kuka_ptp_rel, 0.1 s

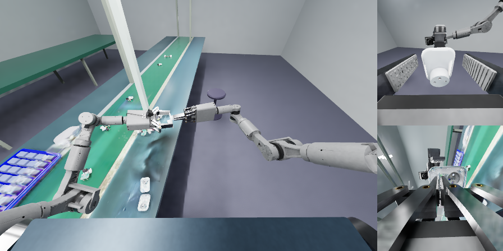R joints -47 99 103 -43 91 93 -14, 543 64 391, -21 98 -3, 9 -1 -100, 1. L joints 54 100 -99 -94 -69 73 54, 534 90 390, 25 -95 -18, -97 -23 -9, 79. Torso joints 206. Base. Camera 56 0 815, 71 0 -70, 0 -100 -1

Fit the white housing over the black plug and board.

R: PTP_REL {A1 -0.01, A2 0.00, A3 0.02, A4 0.00, A5 -0.07, A6 0.24, A7 0.01}
R: GRIP(0.0)
L: PTP_REL {A1 0.01, A2 0.00, A3 -0.10, A4 -0.01, A5 0.12, A6 -0.07, A7 0.06}
L: GRIP(46.8)
